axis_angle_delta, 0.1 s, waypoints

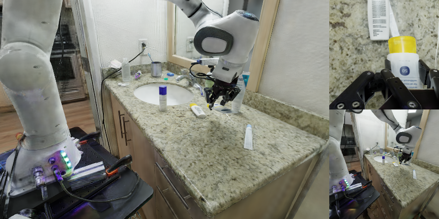R 533 -289 76, 17 25 -95, 81 -59 0, 44. Camera -92 -594 388, 65 62 -44, 69 -72 0

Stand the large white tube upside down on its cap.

position: -6.0 -0.7 1.9; rotation: -0.86 0.51 0.02 23.3; gripper: 0.4
